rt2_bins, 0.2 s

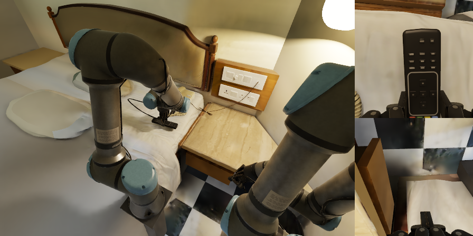R 302 -44 228, -2 54 -84, -100 1 3, 0. L 451 439 277, 0 0 -100, -99 -12 0, 42. Camera -206 -9 1044, 65 35 -68, 47 -88 0

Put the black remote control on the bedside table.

0 128 128 128 128 128 128 255 128 128 137 128 128 128 250
